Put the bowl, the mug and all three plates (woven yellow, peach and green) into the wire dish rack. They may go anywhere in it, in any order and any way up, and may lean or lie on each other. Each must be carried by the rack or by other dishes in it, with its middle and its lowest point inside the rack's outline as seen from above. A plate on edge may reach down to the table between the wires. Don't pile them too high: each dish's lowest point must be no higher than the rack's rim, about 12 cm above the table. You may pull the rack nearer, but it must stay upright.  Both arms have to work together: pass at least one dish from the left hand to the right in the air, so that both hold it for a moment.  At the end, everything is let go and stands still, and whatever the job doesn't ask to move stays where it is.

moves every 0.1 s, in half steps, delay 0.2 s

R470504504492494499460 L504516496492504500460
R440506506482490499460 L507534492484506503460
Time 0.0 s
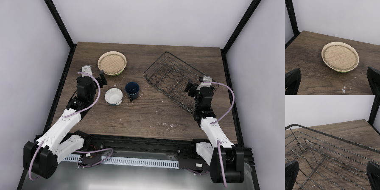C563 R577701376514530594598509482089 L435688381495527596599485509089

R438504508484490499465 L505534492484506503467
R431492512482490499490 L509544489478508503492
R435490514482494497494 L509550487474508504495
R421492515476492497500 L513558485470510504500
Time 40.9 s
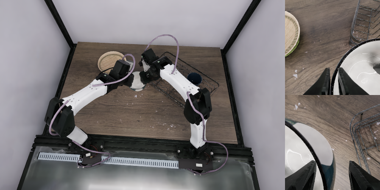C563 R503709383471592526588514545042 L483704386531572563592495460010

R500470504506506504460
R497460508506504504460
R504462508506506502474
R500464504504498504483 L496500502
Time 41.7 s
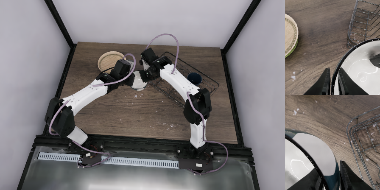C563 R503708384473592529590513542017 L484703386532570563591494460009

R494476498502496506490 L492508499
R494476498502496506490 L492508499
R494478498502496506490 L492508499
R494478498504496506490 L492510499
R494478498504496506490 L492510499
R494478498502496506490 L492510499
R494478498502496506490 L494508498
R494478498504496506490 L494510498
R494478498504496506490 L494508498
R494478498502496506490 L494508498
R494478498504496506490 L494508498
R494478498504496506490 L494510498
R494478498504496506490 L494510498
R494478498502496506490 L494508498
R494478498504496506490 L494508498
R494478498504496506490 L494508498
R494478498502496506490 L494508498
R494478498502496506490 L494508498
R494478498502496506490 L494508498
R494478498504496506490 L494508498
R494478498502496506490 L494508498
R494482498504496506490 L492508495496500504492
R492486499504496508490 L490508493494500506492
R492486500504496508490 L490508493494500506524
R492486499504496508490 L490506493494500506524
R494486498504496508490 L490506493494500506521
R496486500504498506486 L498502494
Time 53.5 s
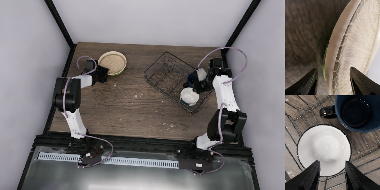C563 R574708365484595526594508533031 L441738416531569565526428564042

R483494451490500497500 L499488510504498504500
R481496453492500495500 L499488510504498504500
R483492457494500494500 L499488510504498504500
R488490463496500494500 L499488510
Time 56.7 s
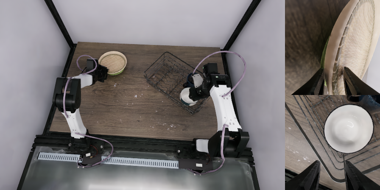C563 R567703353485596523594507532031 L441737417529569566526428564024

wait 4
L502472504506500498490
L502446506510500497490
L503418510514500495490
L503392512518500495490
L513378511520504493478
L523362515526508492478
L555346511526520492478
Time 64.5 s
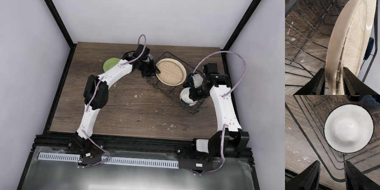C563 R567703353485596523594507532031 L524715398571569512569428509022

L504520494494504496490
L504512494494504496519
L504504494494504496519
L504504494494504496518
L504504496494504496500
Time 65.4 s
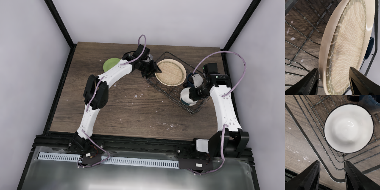C563 R567703353485596523594507532031 L524715397571569510569428508040

L413428487498498494500
L399398488500496494500
L393426491500486494500
L391472495500476494500
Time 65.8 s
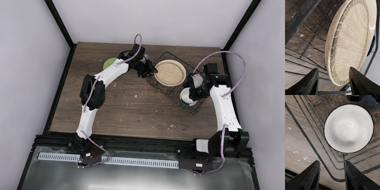C563 R567703353485596523594507532031 L515709397572569511568427509040

L405516494496472494500
L414536505496468492500
L419532523501462490500
L420524527503462492500
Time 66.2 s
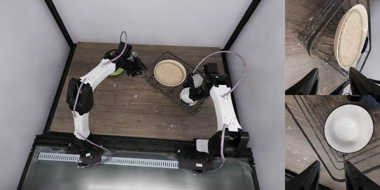C563 R567703353485596523594507532031 L501708395572568518566426516040

L412516532507458490500
L412512536511456489500
L414516531509458489500
L412518532507456492500
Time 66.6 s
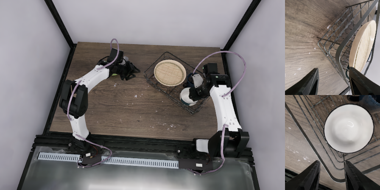C563 R567703353485596523594507532031 L489714397569566530561425526040

L410518534509456491500
L412518530507458492500
L408518530507458492500
L406518530509456489500
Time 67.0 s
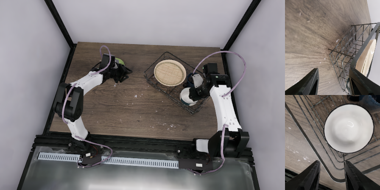C563 R567703353485596523594507532031 L477720399564564543554423534040

L412516528509458489500
L407520524507456490500
L406516528509456491500
L409514526509458491500
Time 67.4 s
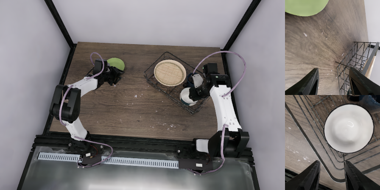C563 R567703353485596523594507532031 L466725402557561555545421541040

L407516524509458491500
L411514522509458491500
L417516519507462492500
L431514516505468492500
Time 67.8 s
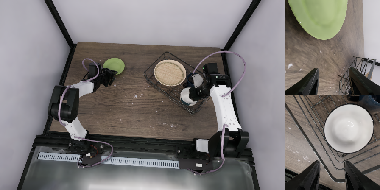C563 R567703353485596523594507532031 L454729405548558566536418546040

L443516518504472494500
L453524517502476494500
L459532515498478494500
L461542510496480496500
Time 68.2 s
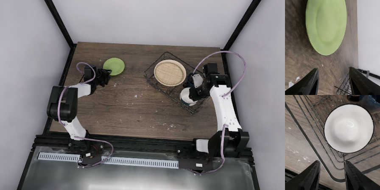C563 R567703353485596523594507532031 L447728408543553573528415545040

L460542506494480496500
L462538504496482496500
L464536504496482496500
L464536504494482496500
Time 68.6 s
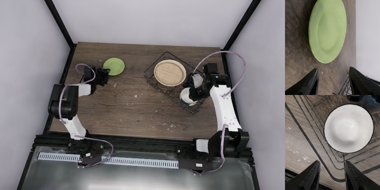C563 R567703353485596523594507532031 L445730410539552576525415546040

L466536502494484496500
L470532498494486496500
L474528498494488496500
L476526496494490498500
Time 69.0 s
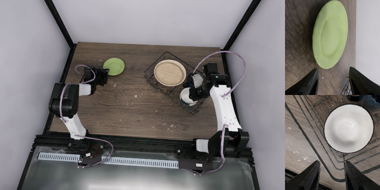C563 R567703353485596523594507532031 L443732411537552577523414546040

L478526493494490498500
L478528493494490498500
L478528493494490498500
L478528493492490499500
L479530491492490499500
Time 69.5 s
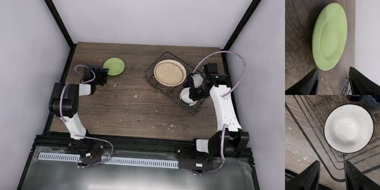C563 R567703353485596523594507532031 L443731412537551578523414545040

L479530491492490499500
L479530491492492499500
L479530491492492497500
L479530491492492497500
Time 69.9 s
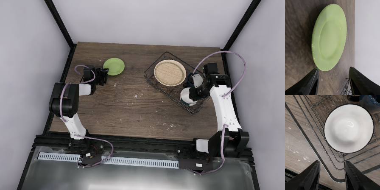C563 R567703353485596523594507532031 L442731412536551578523414545040

L479530491492492497500
L479530491492490499500
L479528491492490499500
L481526491492492499500
L486520493494494498500
L486520493494494498500
L488520493494494498500
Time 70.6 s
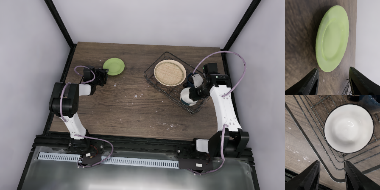C563 R567703353485596523594507532031 L441733411536552578522414547040

L488520493494494498500
L488520493494494498500
L488520493494494498500
L488520493494494498500
L488518495494496498500
L492512497
L496504498
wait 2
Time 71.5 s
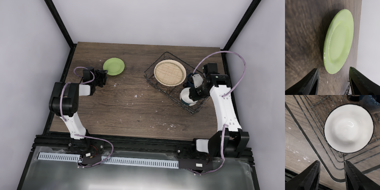C563 R567703353485596523594507532031 L440735411534553577520415549040

hold
L509516509
L513530519
L516536525
L520522533
L523494545510500501500
L526498538506500502500
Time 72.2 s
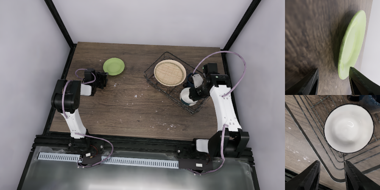C563 R567703353485596523594507532031 L440741412534555576519417552040

L526498528
L523498523
L521498521
L521498523
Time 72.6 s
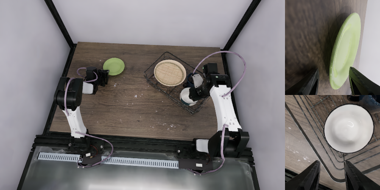C563 R567703353485596523594507532031 L441741416533553578519415549040

L524500525
L523500523
L521500515
L519500509
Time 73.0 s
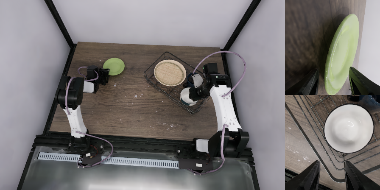C563 R567703353485596523594507532031 L442741419532552579519415549040

L516500505
L516500505
L516500505
L516500505
L516500505
L516500503
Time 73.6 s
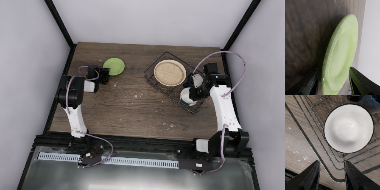C563 R567703353485596523594507532031 L442741420532552579519415549040

L510500501
L504500500
hold
hold
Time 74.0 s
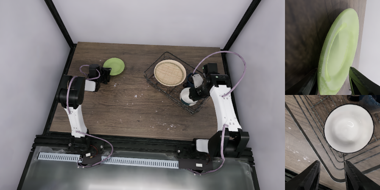C563 R567703353485596523594507532031 L444741420533553578520415549040

L500494500502500498460
L500490500506500498460
L500488502506500498476
L500492498504502498495
